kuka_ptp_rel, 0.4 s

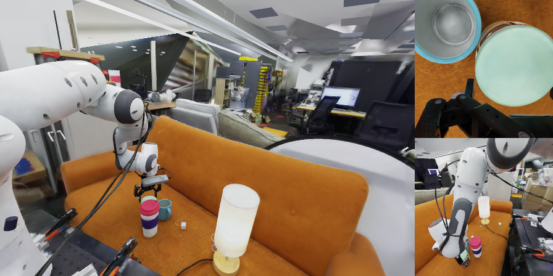R joints 8 75 7 -85 -11 151 -39, 579 154 104, -13 -2 -99, -85 52 10, 87. Camera -56 -428 799, 88 33 -34, 38 -92 7

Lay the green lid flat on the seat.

PTP_REL {A1 0.09, A2 -0.01, A3 -0.06, A4 0.01, A5 0.15, A6 0.03, A7 -0.07}
GRIP(87.6)
